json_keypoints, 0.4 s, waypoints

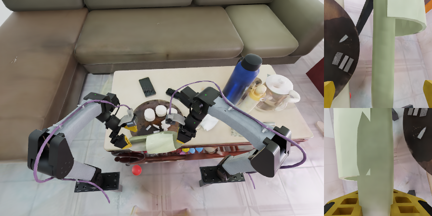R 125 -87 656, -37 49 -79, 84 -19 -51, 16. L 157 119 625, -41 -67 -61, -89 14 44, 92. Camera -107 -3 1290, 53 -3 -85, -6 -100 0
{"right": {"points": [168.7, -145.7, 751.1, 109.4, -83.9, 665.1, 139.8, -90.9, 646.8]}, "left": {"points": [206.3, 200.1, 698.9, 107.1, 127.3, 649.9, 206.4, 111.3, 600.6]}}

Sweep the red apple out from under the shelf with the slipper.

{"right": {"points": [167.3, -148.2, 751.6, 115.5, -85.9, 662.4, 132.3, -89.7, 652.3]}, "left": {"points": [214.4, 227.0, 722.5, 120.2, 150.2, 669.4, 222.7, 139.1, 623.6]}}
